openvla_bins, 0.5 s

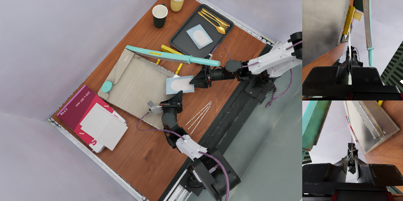R 202 -87 865, -97 6 25, 25 47 85, 24. L 136 -34 858, 10 -88 46, -26 -47 -85, 1. Camera 954, 0 -22 -97

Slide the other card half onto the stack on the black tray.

128 128 129 128 127 127 0 128 128 128 128 128 128 59
